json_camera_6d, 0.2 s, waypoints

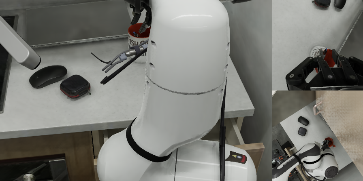R 9 -190 1187, -35 61 71, -67 -69 27, 27. Camera 990, 0 -74 -67
{"arm": {"position": [0.009, -0.190, 1.187], "rotation": [-0.654, 0.379, -0.655, -0.670, -0.693, 0.268], "gripper": 0.027}}

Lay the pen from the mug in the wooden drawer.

{"arm": {"position": [0.006, -0.190, 1.186], "rotation": [-0.649, 0.378, -0.660, -0.673, -0.691, 0.266], "gripper": 0.027}}
